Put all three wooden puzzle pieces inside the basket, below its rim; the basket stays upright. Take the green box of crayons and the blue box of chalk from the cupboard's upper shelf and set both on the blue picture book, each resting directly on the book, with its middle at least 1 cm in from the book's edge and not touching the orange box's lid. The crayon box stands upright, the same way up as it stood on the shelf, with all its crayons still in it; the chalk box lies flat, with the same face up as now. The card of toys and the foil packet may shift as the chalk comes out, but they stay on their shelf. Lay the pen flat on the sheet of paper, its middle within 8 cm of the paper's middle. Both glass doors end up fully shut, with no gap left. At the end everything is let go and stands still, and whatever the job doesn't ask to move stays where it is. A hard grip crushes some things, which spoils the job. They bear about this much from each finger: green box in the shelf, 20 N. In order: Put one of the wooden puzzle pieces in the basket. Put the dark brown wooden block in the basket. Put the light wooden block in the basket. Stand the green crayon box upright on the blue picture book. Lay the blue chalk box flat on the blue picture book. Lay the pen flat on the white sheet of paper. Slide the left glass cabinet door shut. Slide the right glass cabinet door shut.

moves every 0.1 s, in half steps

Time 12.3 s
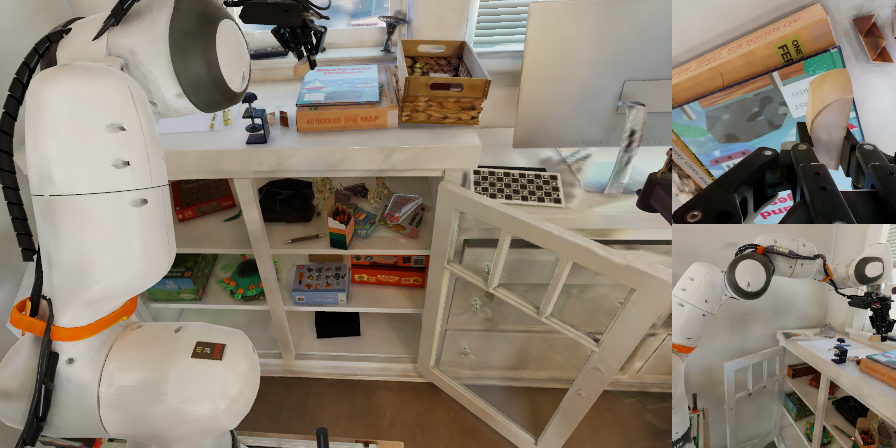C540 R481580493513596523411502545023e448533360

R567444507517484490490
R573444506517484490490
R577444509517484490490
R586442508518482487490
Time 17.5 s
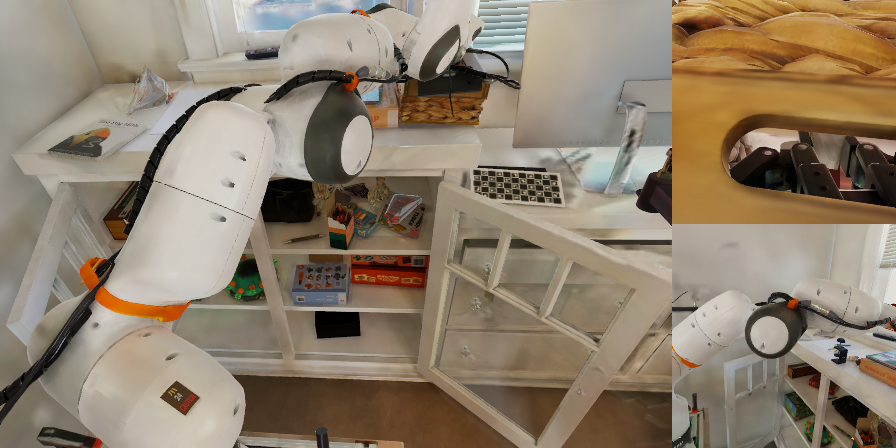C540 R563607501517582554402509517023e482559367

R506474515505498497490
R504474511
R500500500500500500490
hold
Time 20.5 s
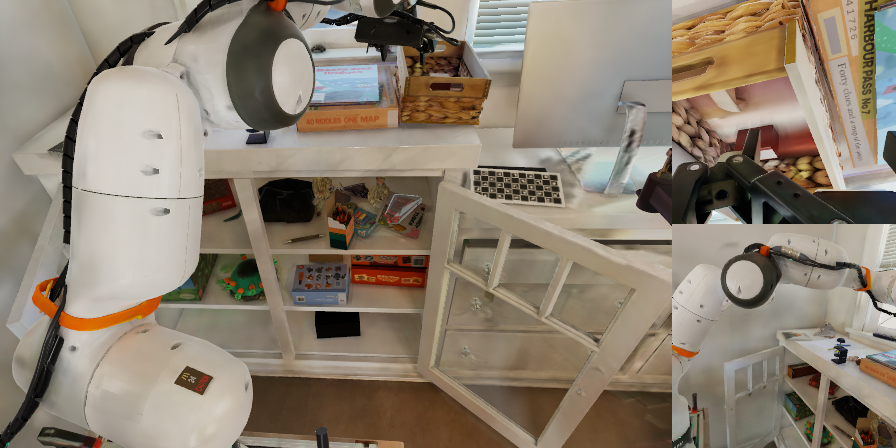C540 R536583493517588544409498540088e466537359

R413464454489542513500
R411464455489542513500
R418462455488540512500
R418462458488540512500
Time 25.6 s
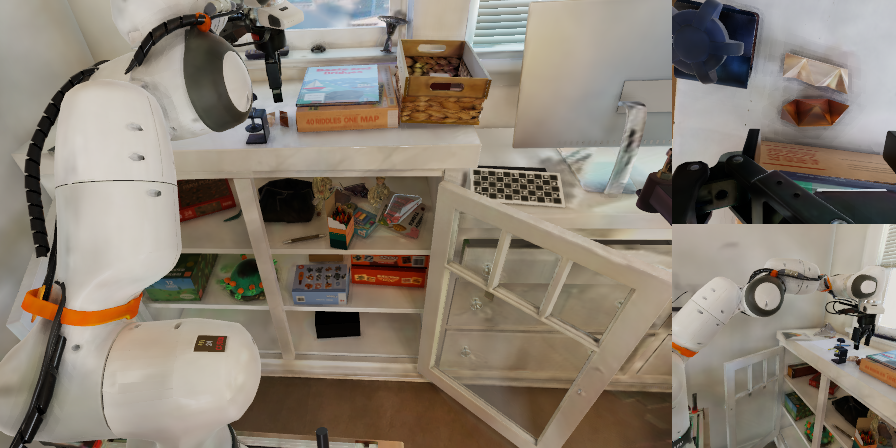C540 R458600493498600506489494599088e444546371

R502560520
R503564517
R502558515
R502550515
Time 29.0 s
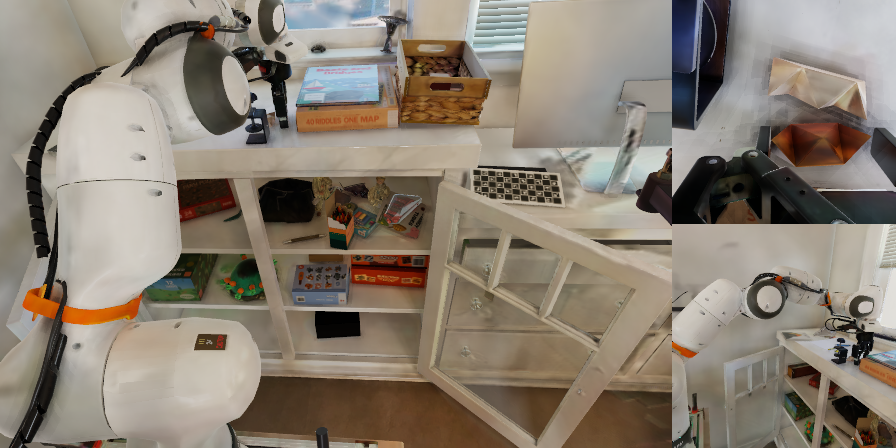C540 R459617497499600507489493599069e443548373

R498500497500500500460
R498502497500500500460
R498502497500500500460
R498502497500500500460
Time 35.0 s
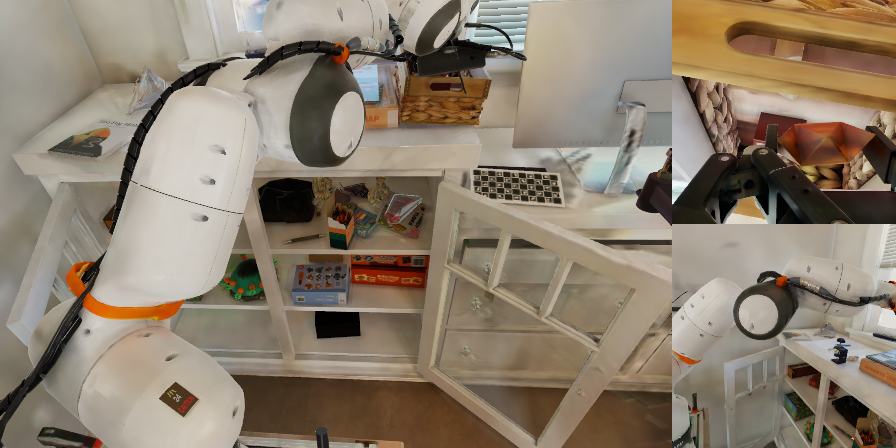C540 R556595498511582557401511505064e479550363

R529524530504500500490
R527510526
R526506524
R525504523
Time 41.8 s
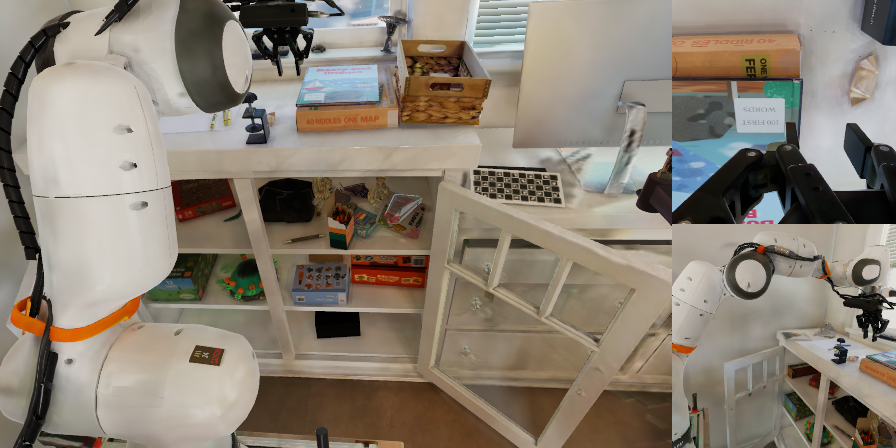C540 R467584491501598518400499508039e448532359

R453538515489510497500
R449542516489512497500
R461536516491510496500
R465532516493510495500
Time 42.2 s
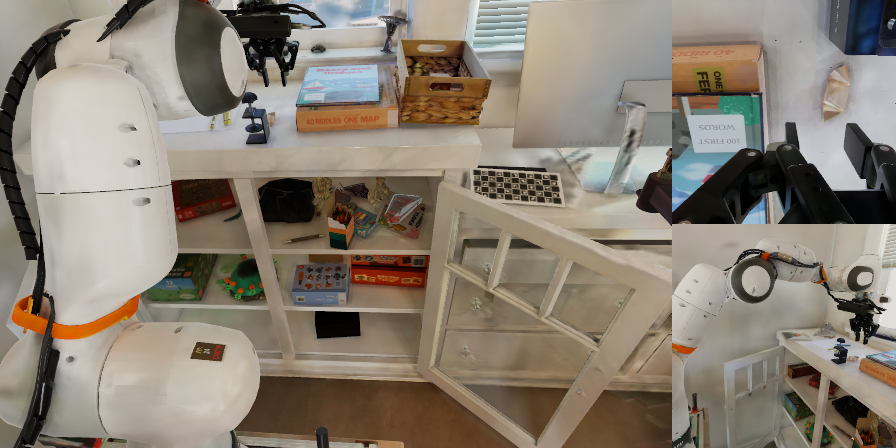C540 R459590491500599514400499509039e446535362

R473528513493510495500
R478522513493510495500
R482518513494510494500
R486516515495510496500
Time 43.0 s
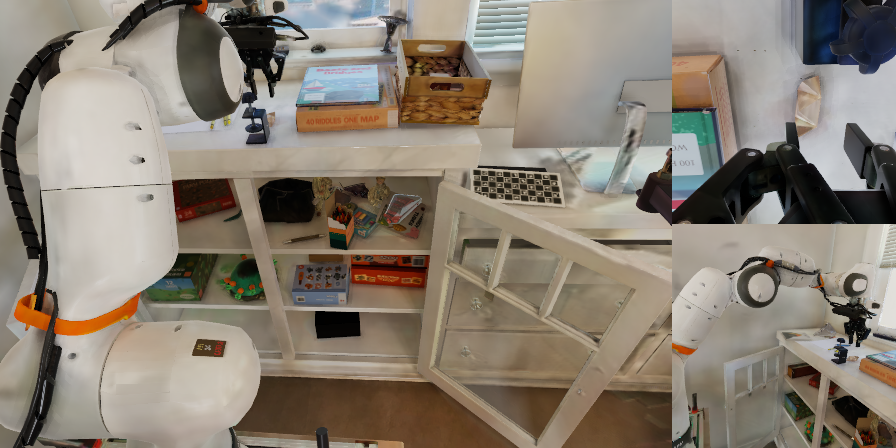C540 R450596492499600509401498510039e444538365

R494510513497508495500
R498506513497508495500
R503502512497508495500
R507500512499508494500
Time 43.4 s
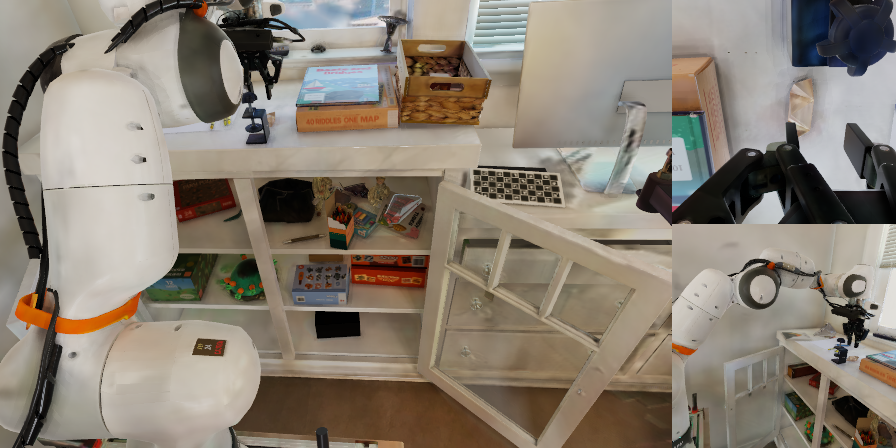C540 R448598492499600508401498510039e443539366

R509498511499510494500
R510500510499510494500
R510500510499508494500
R508498509500506496500
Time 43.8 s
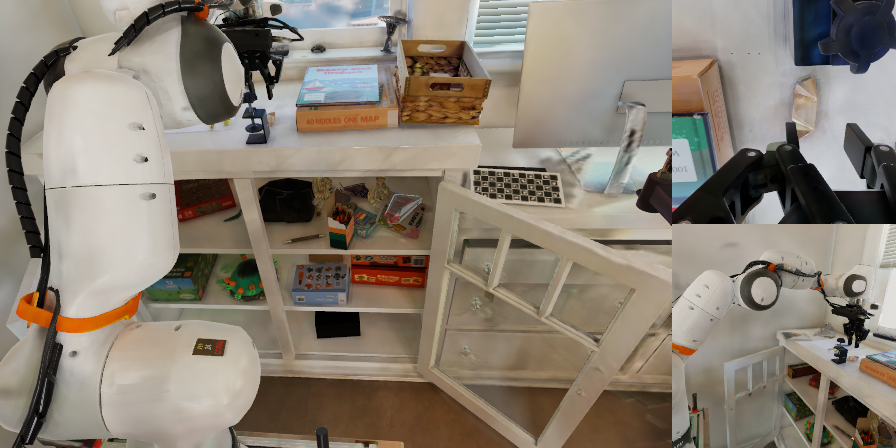C540 R449598492500600507401499513039e443540367

R503498510
R501496506
R499496503
hold
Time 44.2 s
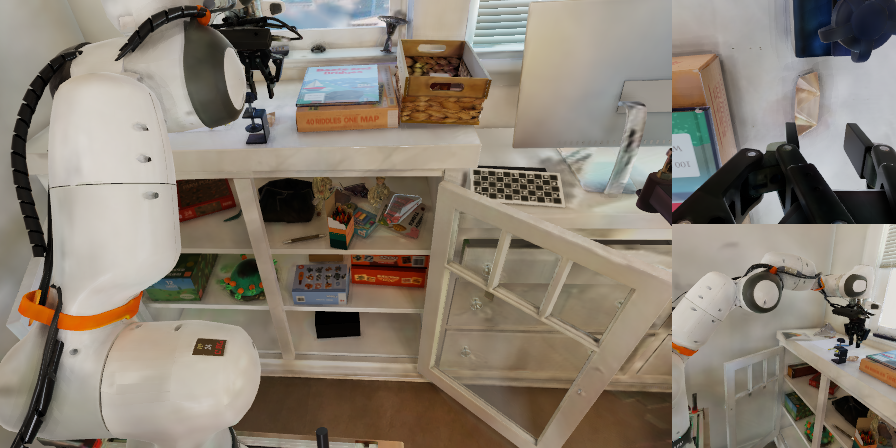C540 R449598494502600507401501515039e443542368

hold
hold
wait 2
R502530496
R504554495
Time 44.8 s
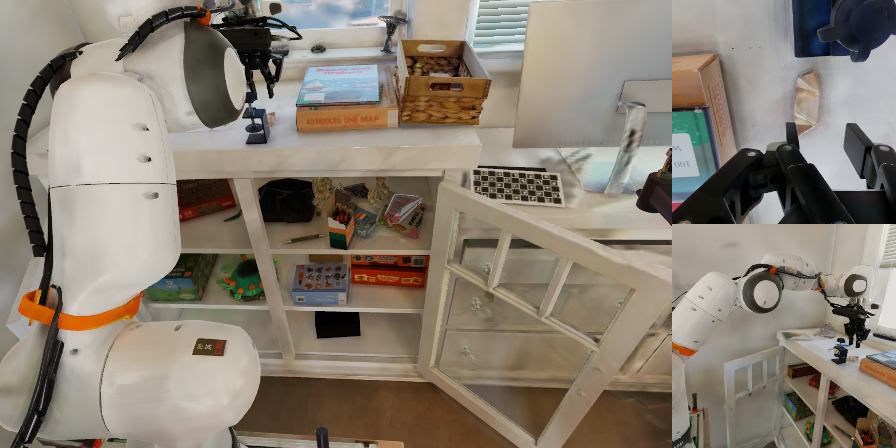C540 R449599493502600507401501515039e443542368

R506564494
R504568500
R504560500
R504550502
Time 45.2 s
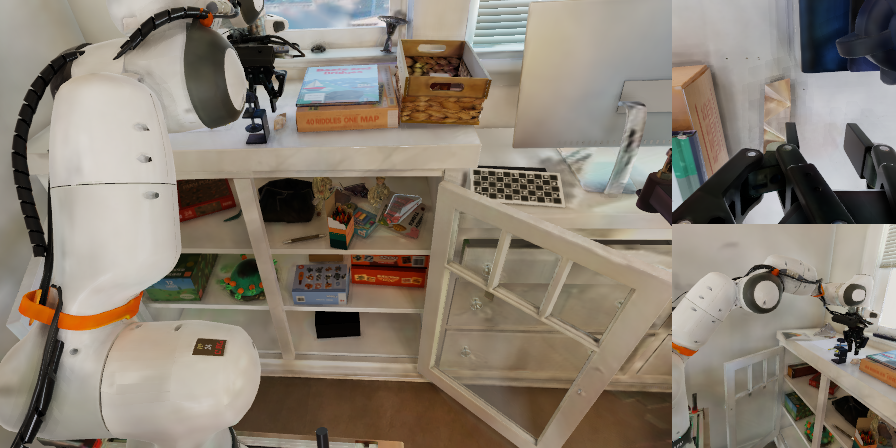C540 R449608493502600505401501515039e443542368

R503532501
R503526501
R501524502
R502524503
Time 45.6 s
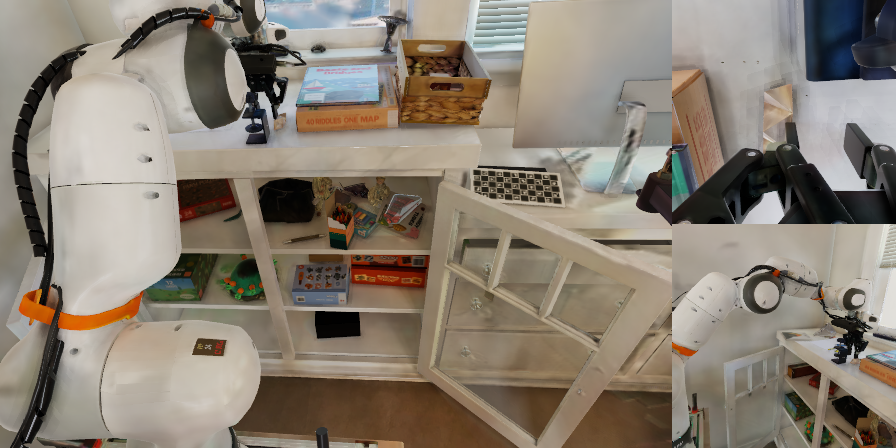C540 R449611493502600505401501515039e443542368

R502526503
R502530503
R502536503
R502538503
R502538503
R502538503
R502538503
R502538503
R502538503
R502538503
R502538503
R502538503
R502538503
R502538503
R502538503
R502538503
R502538503
R503498501503496498500
R506460499501496495500
R513456495496492481500
R520454491491488468500
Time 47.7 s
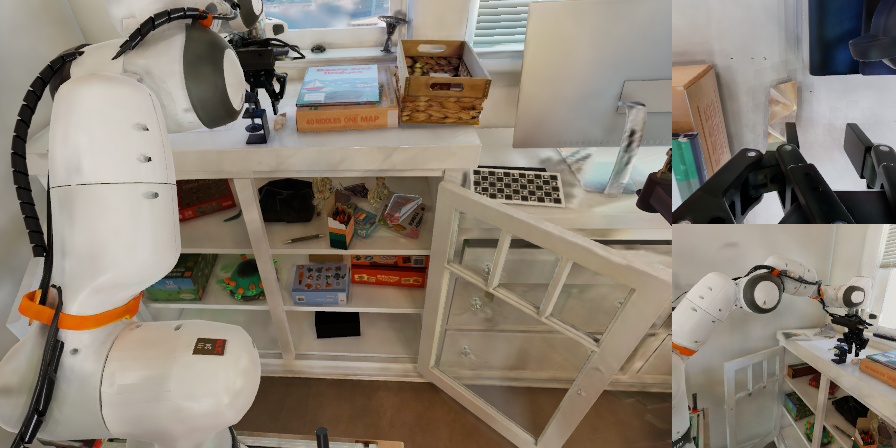C540 R451608493507600505401506513039e442542369

R521468492489486465500
R520482498487486466500
R523494503487488466500
R521500509490490476500
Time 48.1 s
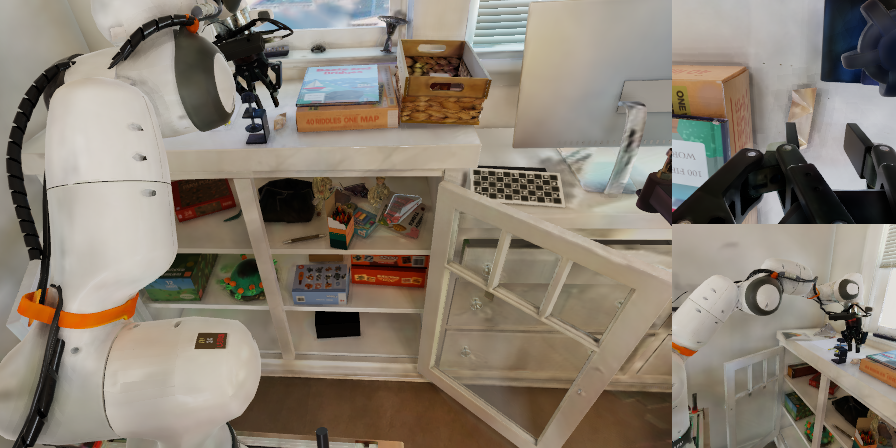C540 R452604490523597499403523507039e439545370

R516502512494492485500
R513502511498494492500
R514498508498494497500
R510496506499494498500
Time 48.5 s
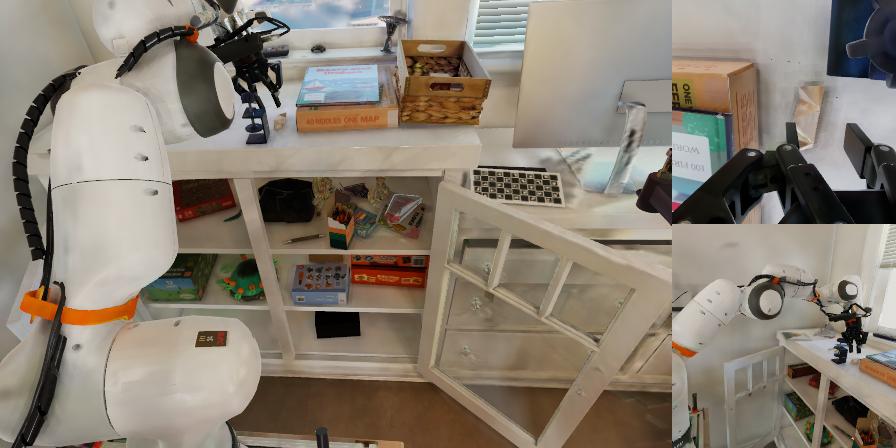C540 R454604491528596497404528506039e437548373

R509496504499494498500
R504498502
hold
hold
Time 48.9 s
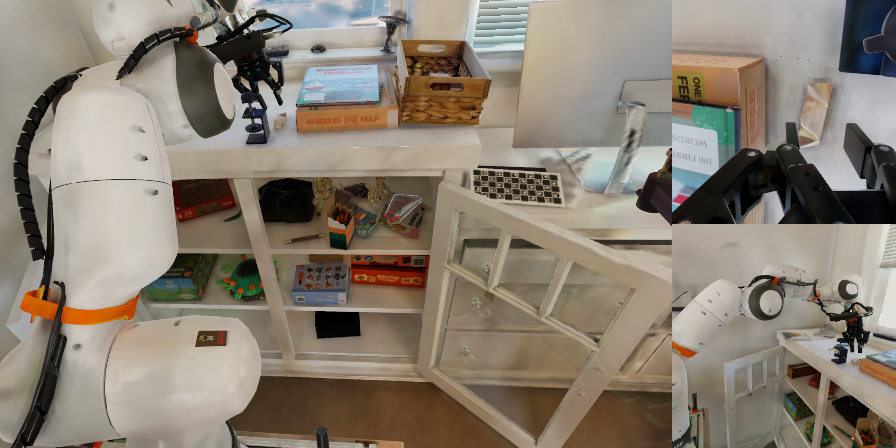C540 R455604492529596498404529504039e437549373

hold
hold
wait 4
R504518500
R509532499
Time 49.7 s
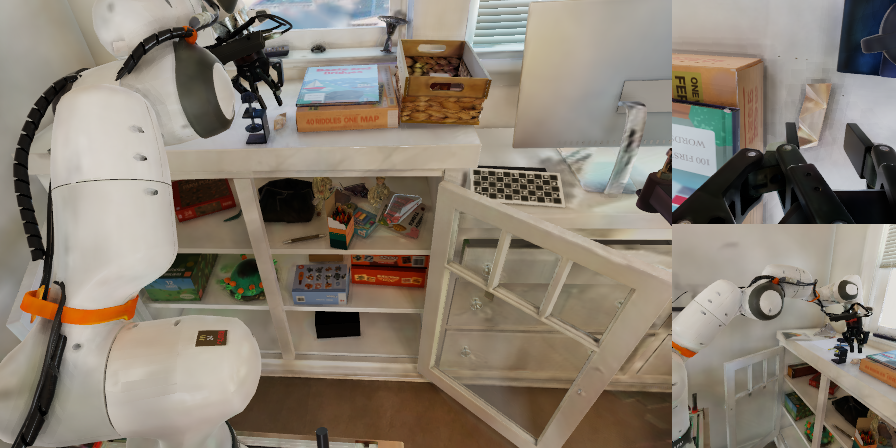C540 R455604492529596497404529503039e437549373

R511542498
R510538501
R510534501
R508530502
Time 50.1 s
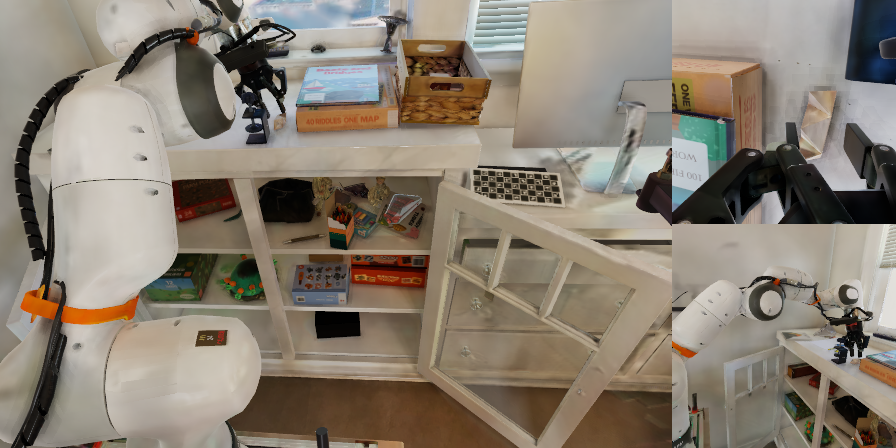C540 R456609491529596496404529503039e437549373

R507528500
R507526500
R506526499
R508524498
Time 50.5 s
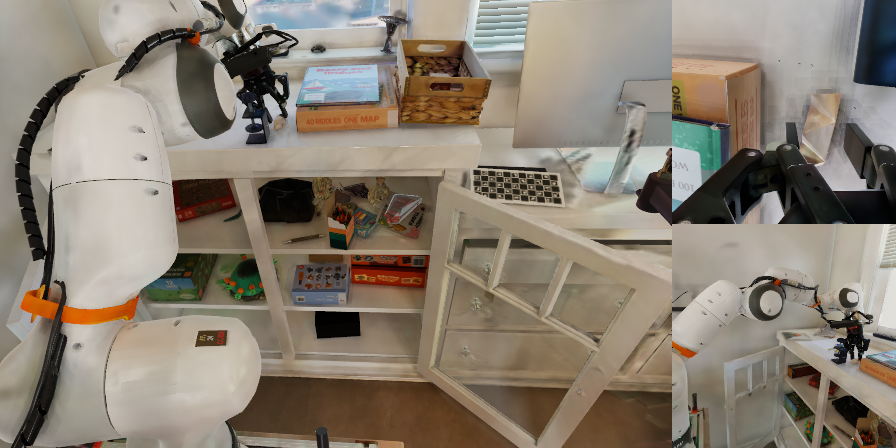C540 R457612492529596496404529503039e438549373

R508522498
R505516497
R502510496
R501506497
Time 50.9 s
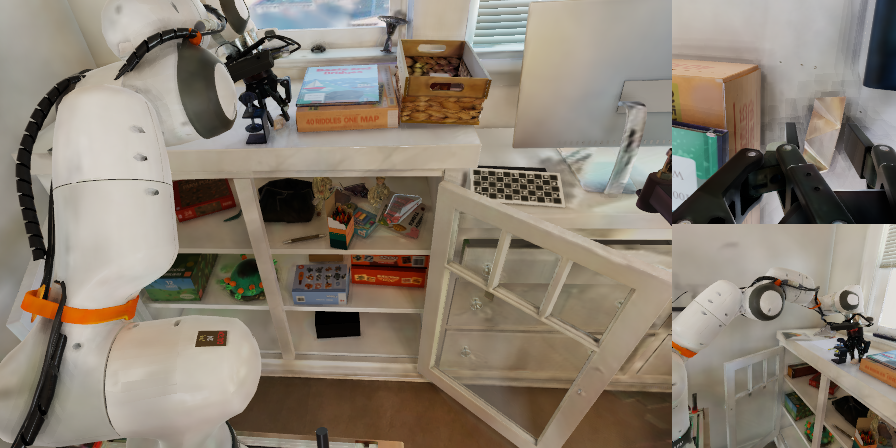C540 R458614492529596496404529503039e438549373

R499504498
R500504496
R500504496
R500504493
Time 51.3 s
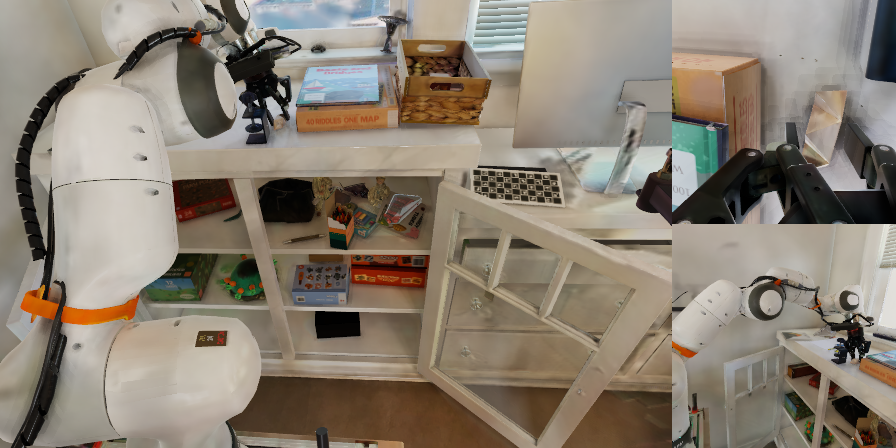C540 R458614493529596498404529503039e438549373

R500504488
R497506488
R497506490
R494506494
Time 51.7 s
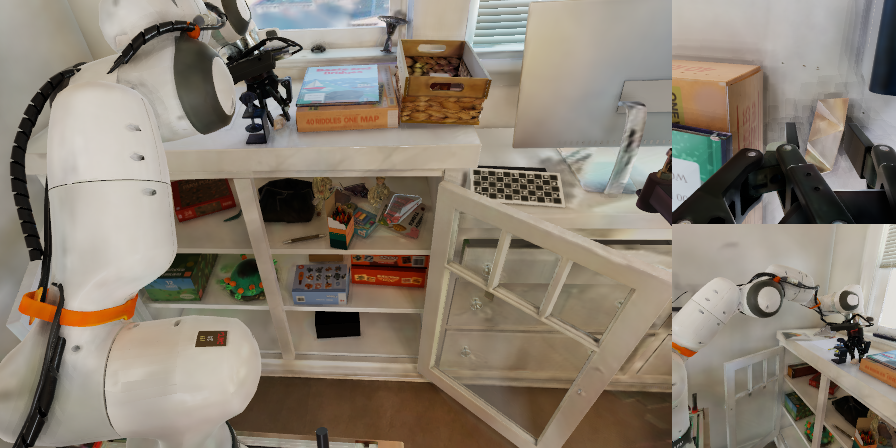C540 R458614492529596498404529503039e438547372

R495504499
hold
hold
R502502503
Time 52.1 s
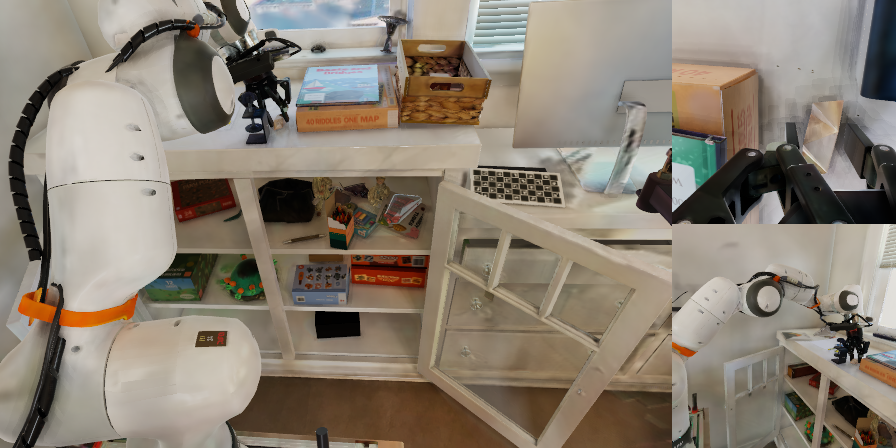C540 R457615491528596498404528503039e438546371

R502502503
R502502503500500500461
R502502503500500500461
R502502503500500500464
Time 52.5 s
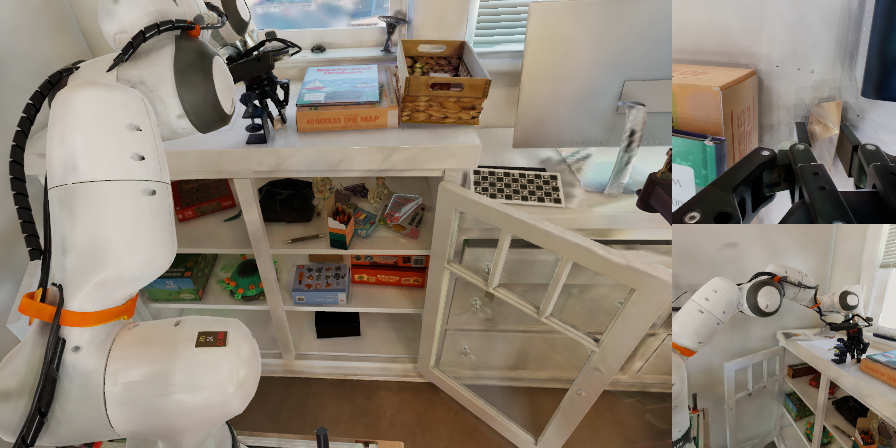C540 R457615491528596498404528504023e438546371

R502502503500500500474
R502502503500500500479
R501502502500500500479
R499502503500500500479
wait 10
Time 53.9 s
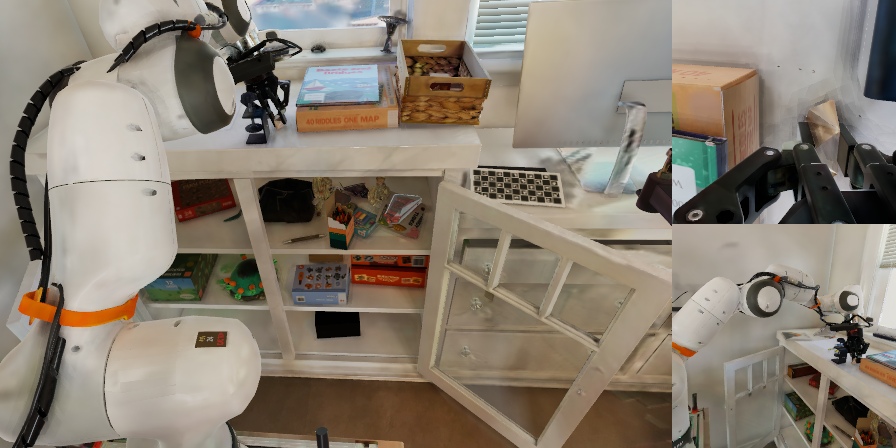C540 R457615491528596498404528504021e438546371

R492454502502500499490
R485408502504500500490
R486366499509500499490
R488342495513500499490
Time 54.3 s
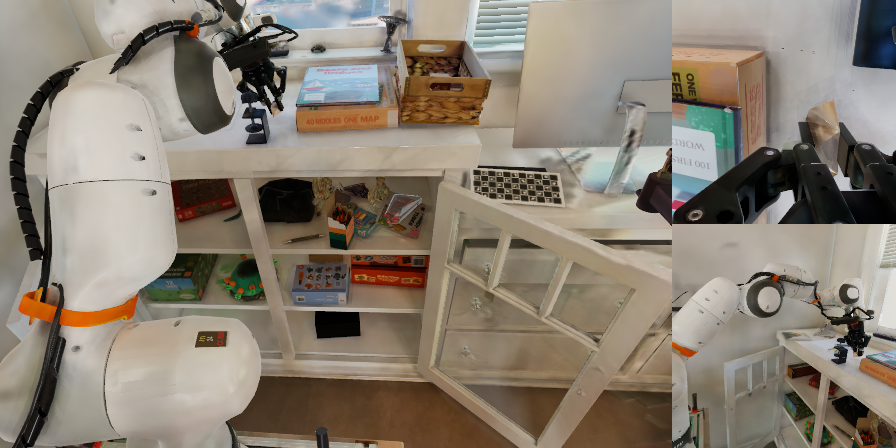C540 R456604494528596503404528505021e438546371

R531352489519496501490
R574372485522494501490
R600404481520494502490
R610432478517492502490
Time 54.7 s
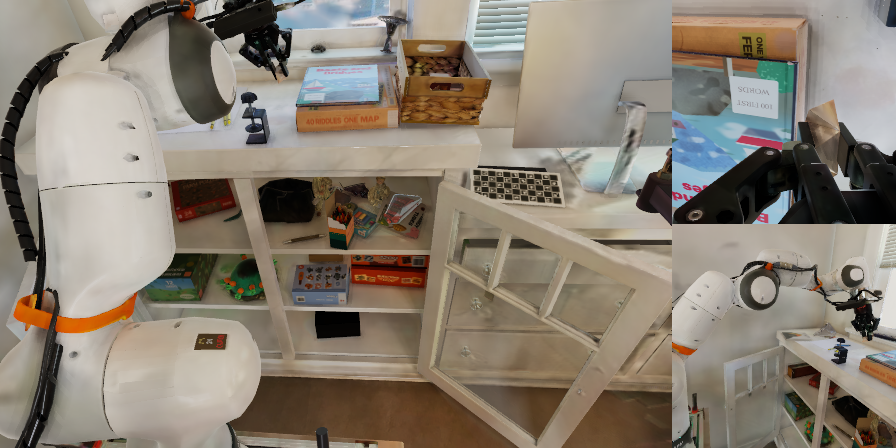C540 R465585496527595515404526508021e441540367

R602452476515492503490
R566472473508492502490
R558472473508492502490
R560468476511492503490
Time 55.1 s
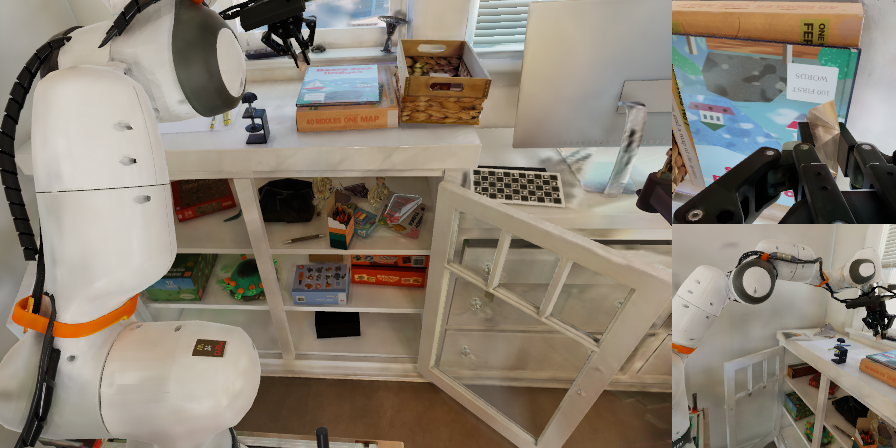C540 R477580497526594522403525508021e446536363

R575460477514490504490
R563466473510492501490
R567468472510492501490
R568470474513492502490
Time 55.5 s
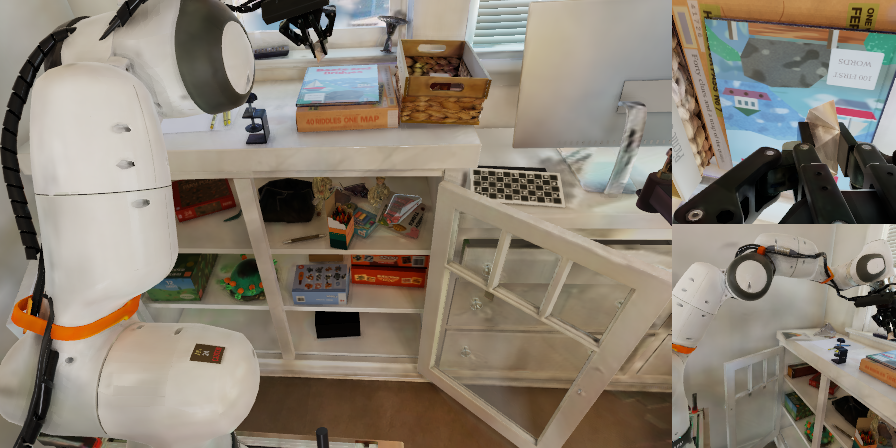C540 R488575498525592530403523509021e449533360

R577468478515490503490
R562476475510492501490
R567478472510492501490
R568478477512492500490
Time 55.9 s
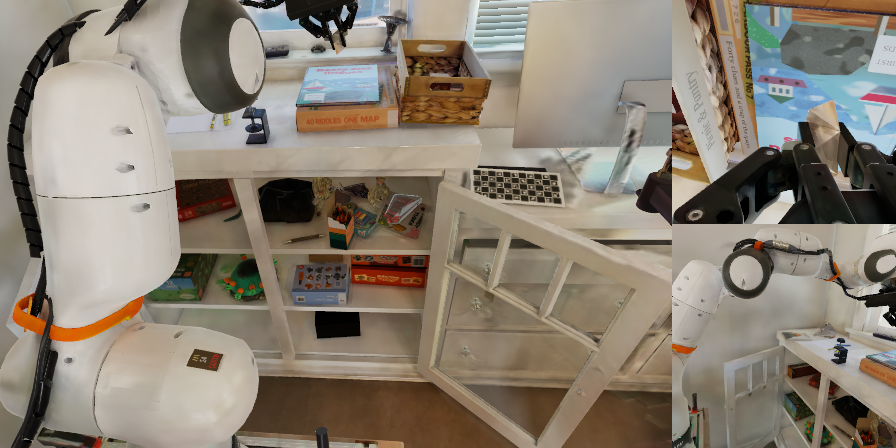C540 R498571498523590536403521509021e453532358

R578478480514492501490
R563482477510492501490
R568486477510492501490
R570486480512492500490
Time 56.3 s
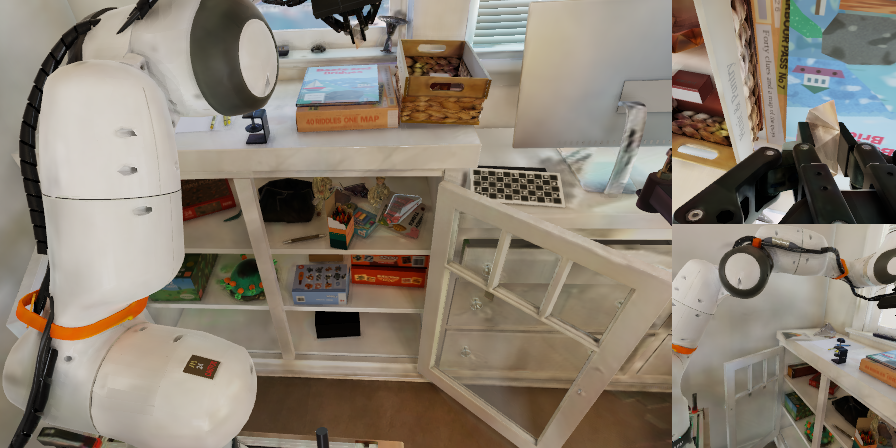C540 R511568498521587544402519509021e457532357

R578486483514492501490
R562490483509492499490
R565494485511492498490
R568498493513492499490
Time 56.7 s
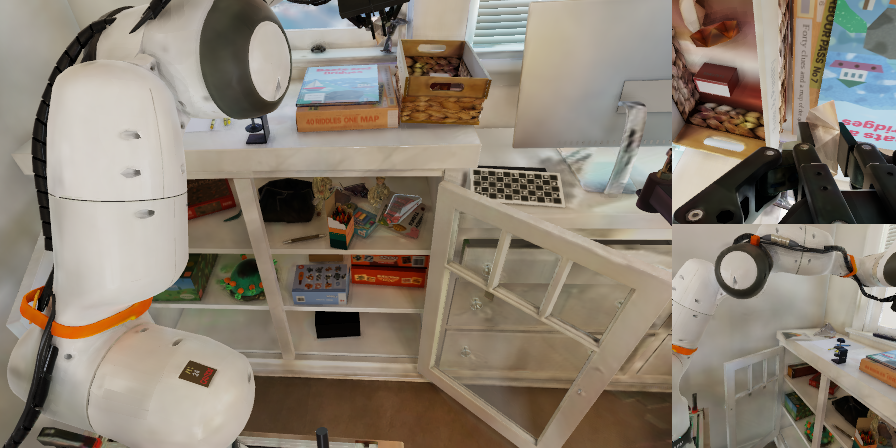C540 R523566497520585549402518509021e461532356

R578500499514492501490
R562504496512492500490
R569500499511492498490
R572494504512492497490
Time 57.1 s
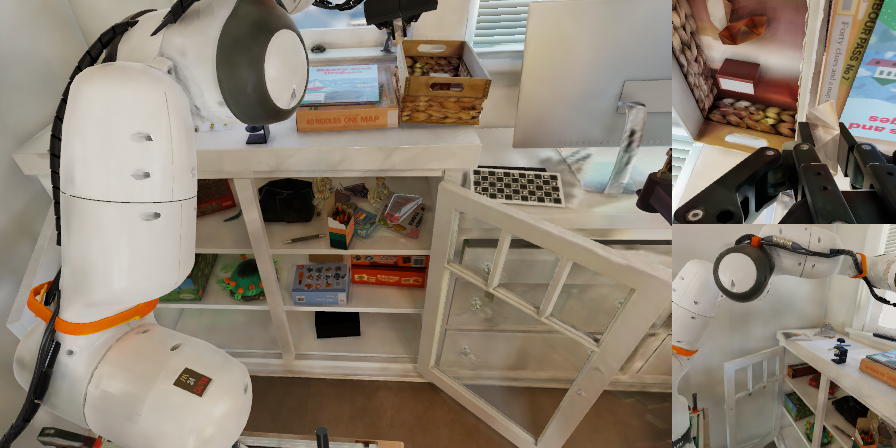C540 R533567496518582554402516509021e465533355

R583490507515492498490
R567492507512492497490
R573498511515492498490
R575504514517492497490
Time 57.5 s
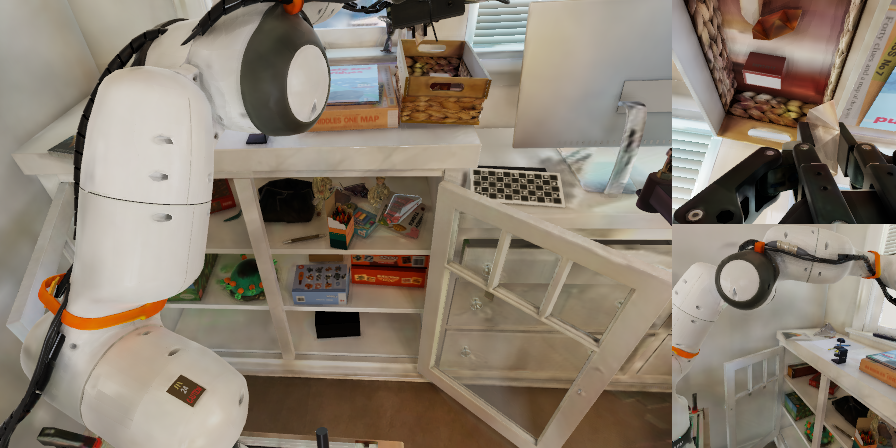C540 R545567496517578560401514508021e471537356

R583508516520492498490
R565506513514492496490
R548530516508494498490
R531550521501494497490
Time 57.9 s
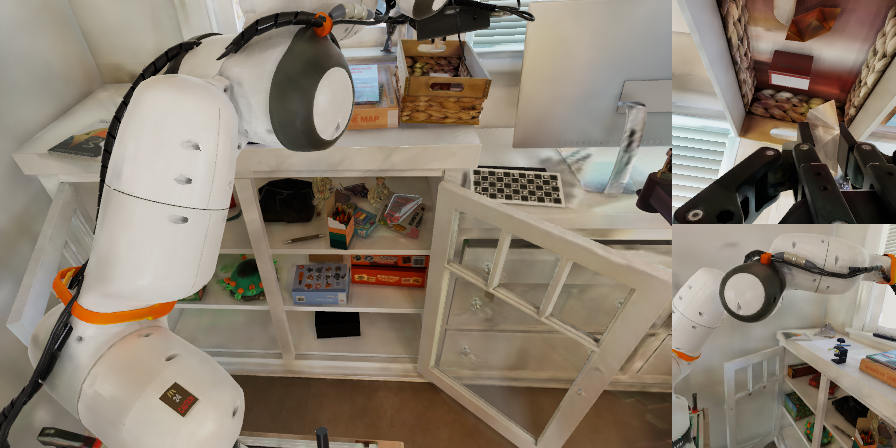C540 R556572497515575565401513508021e477542358

R522568526497494499490
R516552523497494499490
R512558521497494499490
R510562517496494500490
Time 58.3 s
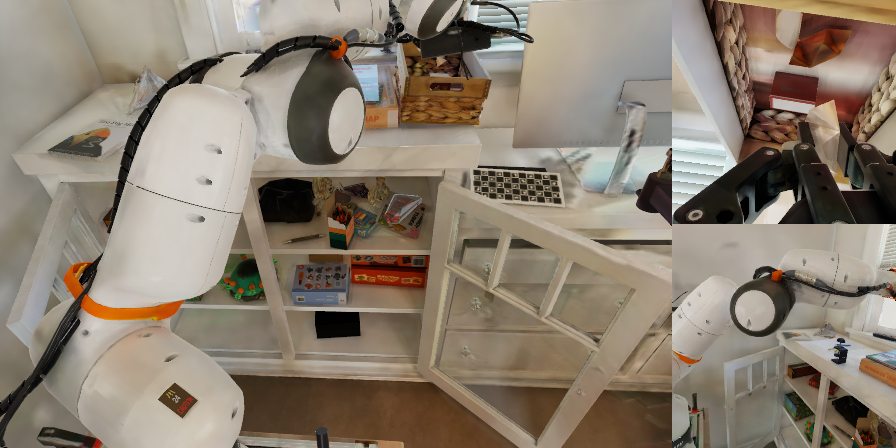C540 R558583500514576563401511508021e479548362

R507570517496494500490
R504556514496494500490
R503550517497494499490
R503542517499494498490
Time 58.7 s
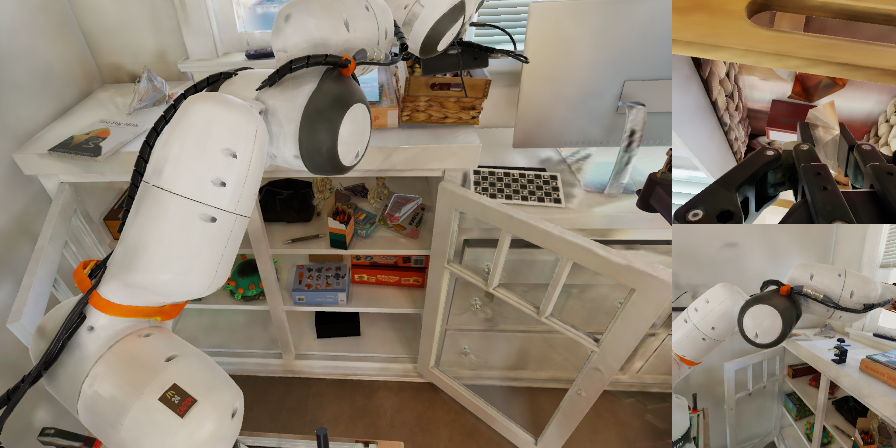C540 R559593501512578561401510508021e481553364

R503536517500494496490
R505530516500494496490
R505524516501494495490
R504516514501494495490
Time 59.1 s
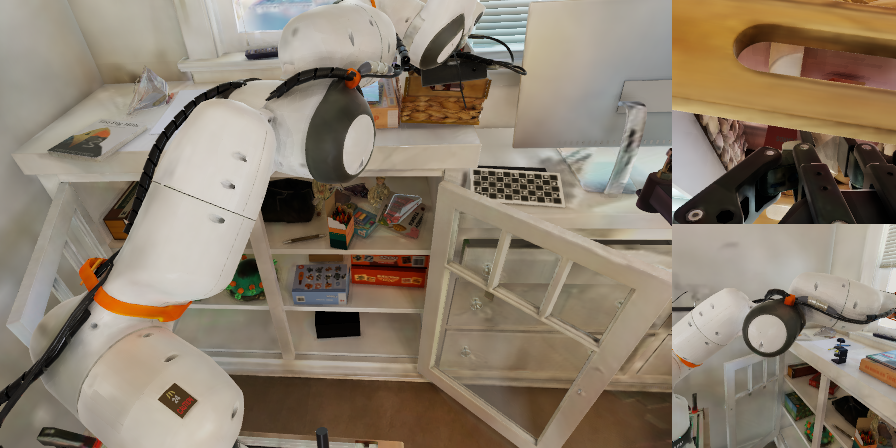C540 R560600503512579560401509507021e482557366

R504512514501494495490
R503510512502496496490
R503510512502496496490
R503510512502496496490
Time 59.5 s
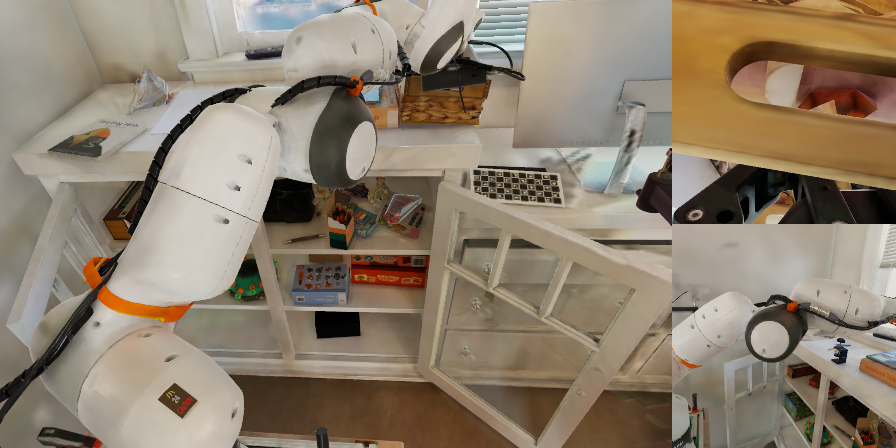C540 R560603504511579560401509507021e483560367

R502506511502496496490
R502500511502496496490
R501496509502496496490
R500492507502496496490
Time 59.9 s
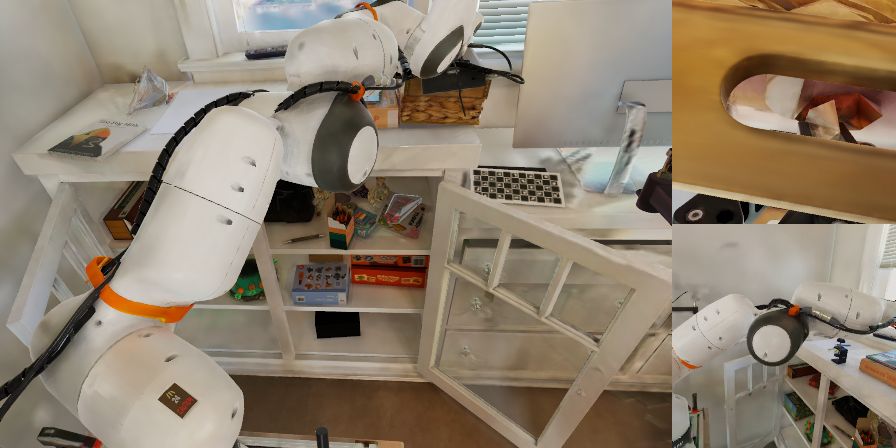C540 R560604504512579560401509507021e483561368

R499492505502496496490
R499492505502496496490
R498492504502496496490
R498494504501496495490
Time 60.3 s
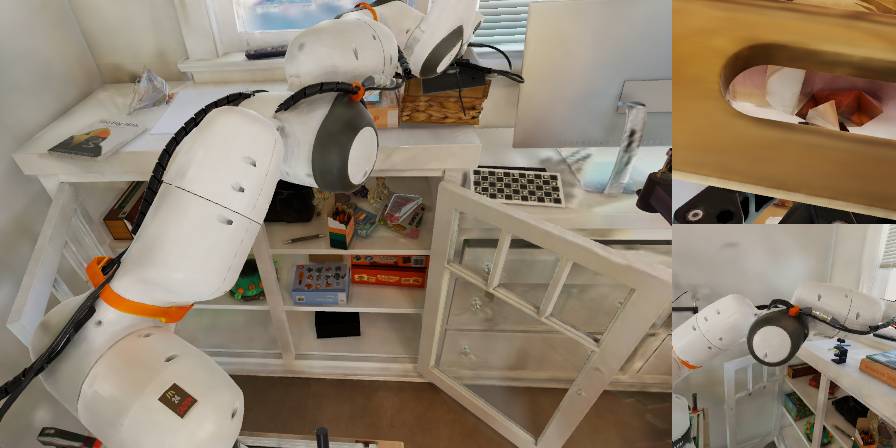C540 R560604505512579561401510507021e483562368

R498496501
hold
hold
hold
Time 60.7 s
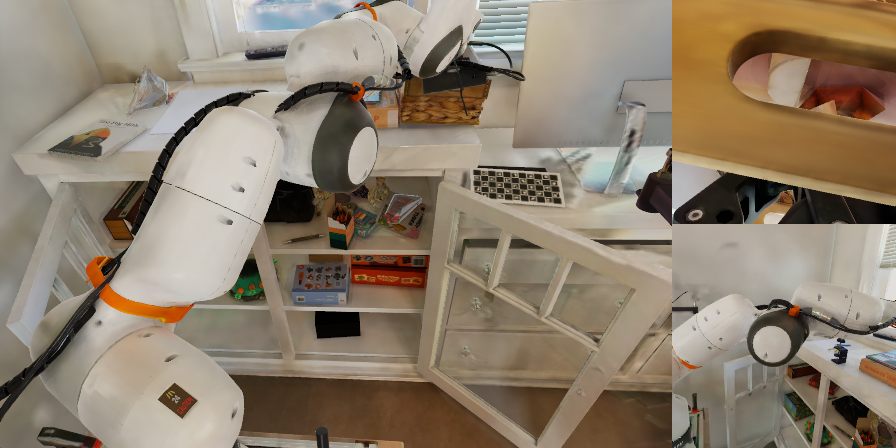C540 R561603506512578561401511505021e483562368

hold
R496502498
R496502498
R496502498
R496500498
R498500497
R498498497
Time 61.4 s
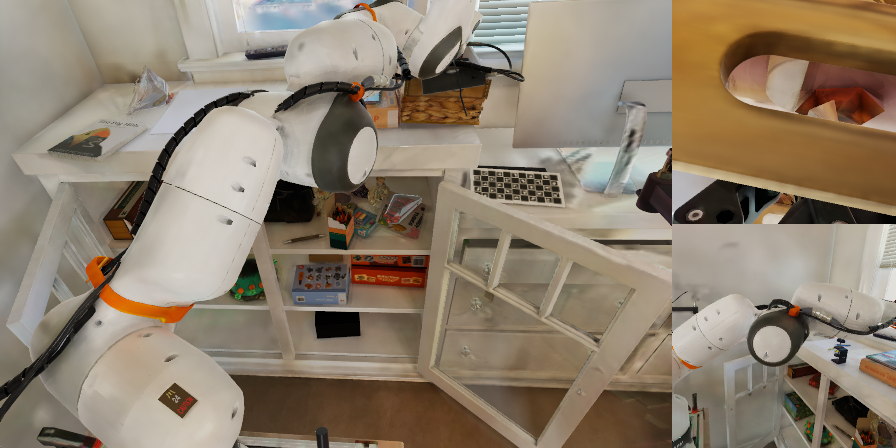C540 R560604506512578561401512505021e483562368

R500498496
R500496496498500501518
R500496496498500501518
R500498496498500501518
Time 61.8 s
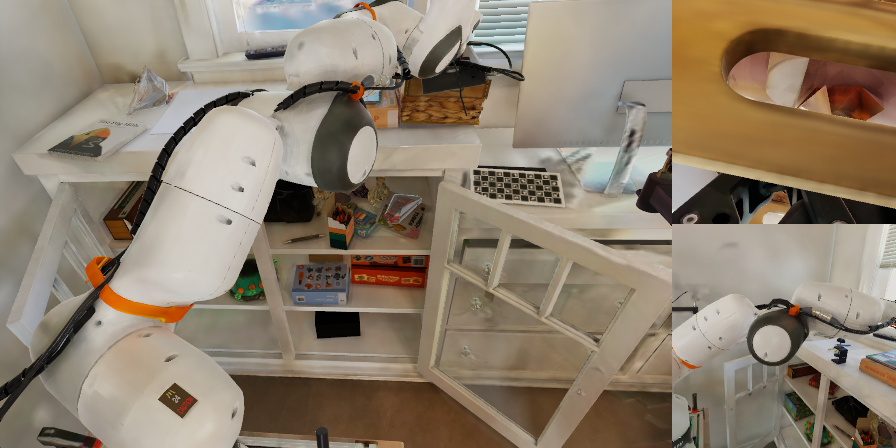C540 R560603506512578562401512505034e483561368

R500500496498500501510
R500502496
hold
hold
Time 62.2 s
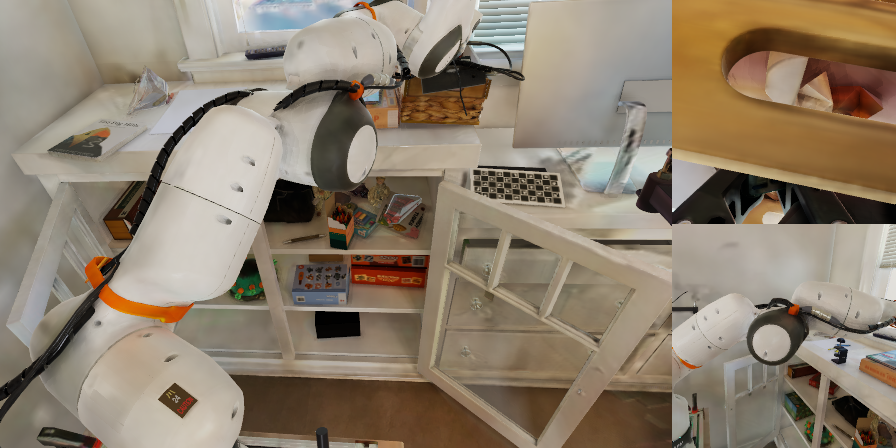C540 R560603505512578561401512505039e483560367

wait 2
R495456480
R491412464
R484378440
R476362419
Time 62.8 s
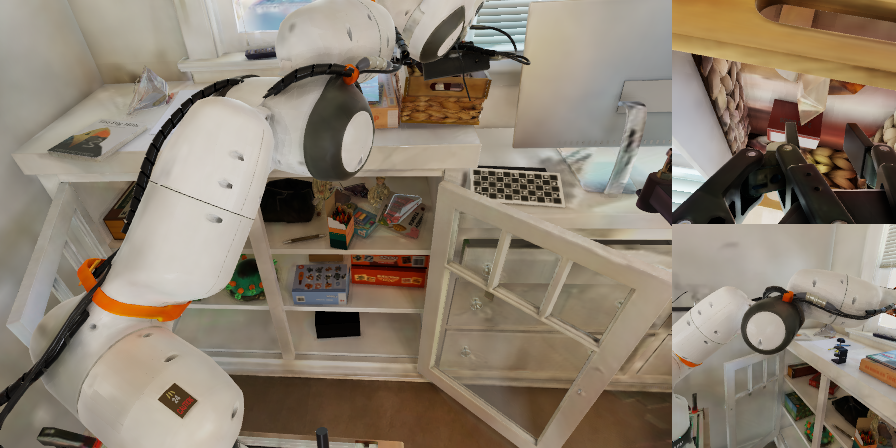C540 R560591502513577562401512505039e481553364

R468378394497504502500
R460400375496508500500
R453448372493514500500
R450484379493520495500
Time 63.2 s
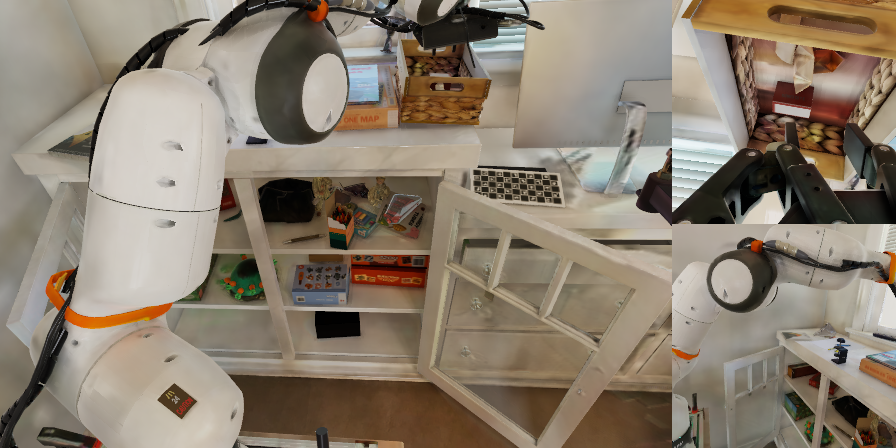C540 R556574486515579560401512509039e474535352

R451506387493526492500
R459516417495522491500
R459520422497524490500
R463518420498526489500
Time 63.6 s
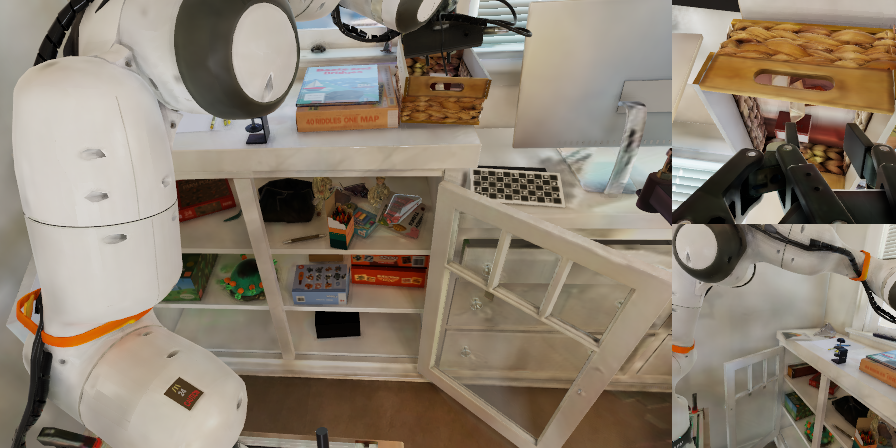C540 R551576472524581554403516519039e464523341

R462518415497528488500
R466510434499522491500
R463516440495510484537
R462524443493502476537
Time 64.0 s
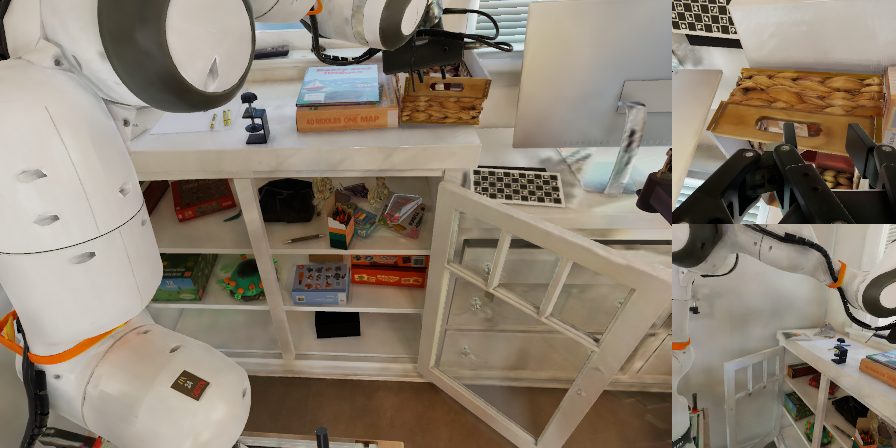C540 R546581460532582548406522527047e458518332

R470524457493498476535
R465536465489492474525
R465544467487484470515
R473534481489486474506
